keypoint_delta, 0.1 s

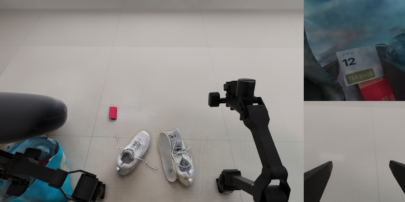R 328 669 459, -3 64 77, 100 0 5, 86. L -579 813 138, -51 86 1, 5 1 100, 56. Camera 954, -1 84 54, 100 2 0

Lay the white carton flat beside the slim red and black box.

R500500500 L497488493514503507497501521
